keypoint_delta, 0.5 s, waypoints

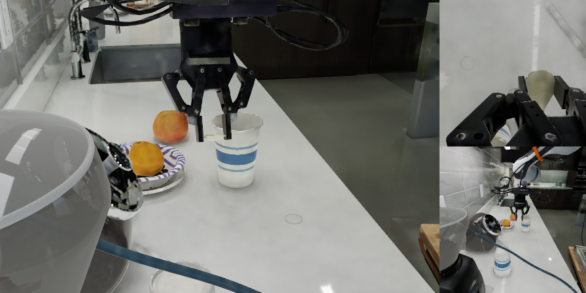R -9 271 650, 7 93 -36, -97 -1 -23, 37. Camera 413, 0 41 91, 100 0 0

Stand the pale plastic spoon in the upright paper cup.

R511440583486446413557447429
